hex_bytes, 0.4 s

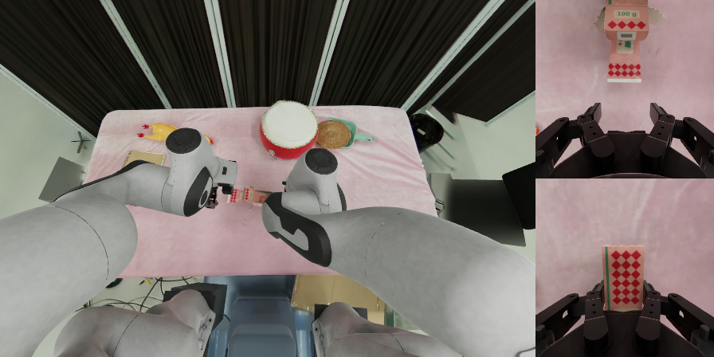R 79 752 214, -11 99 1, -10 0 -100, 44. L -164 722 238, 0 100 0, -9 0 -100, 68. Camera 857, 1 93 37, 100 -1 0

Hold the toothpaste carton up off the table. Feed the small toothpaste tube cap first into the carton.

8007FE7C78045C37FAF355E480273E800800800329
